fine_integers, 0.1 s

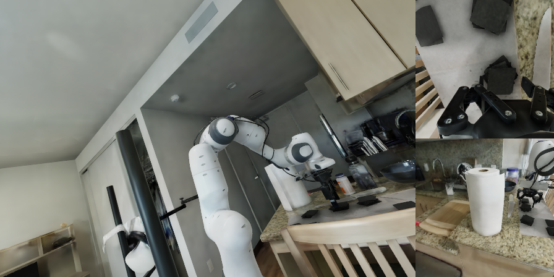R 545 8 32, 1 3 -100, 91 41 2, 74. Camera -203 -599 346, 41 89 22, 87 -31 -38
54518,753,3236,-16994,-26363,-484,7411

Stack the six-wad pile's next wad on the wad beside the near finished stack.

54801,196,2769,-17482,-26009,-41,7356
